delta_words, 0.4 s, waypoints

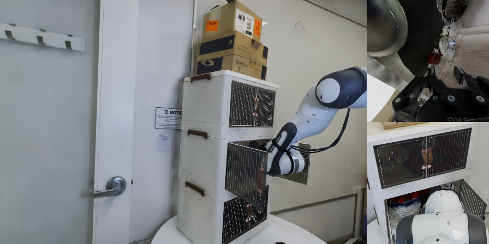R 449 277 1042, -6 62 79, 7 -78 62, 45. Camera 628, 0 4 100, 100 -5 0

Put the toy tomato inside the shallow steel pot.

R left 17 down 45 away 39 tipnear 6 cw 14 tipleft 24 open 1
